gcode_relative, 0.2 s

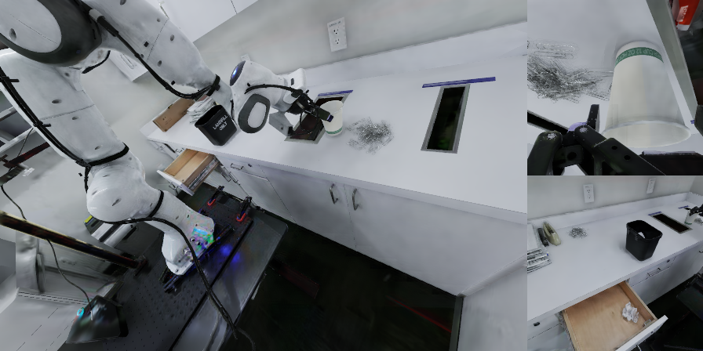R 560 -309 95, 53 -31 -79, 50 87 -1, 88. Camera 34 -598 465, 39 64 -66, 53 -74 -41

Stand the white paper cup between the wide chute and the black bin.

G91 G1 X7.3 Y-4.0 Z-10.7
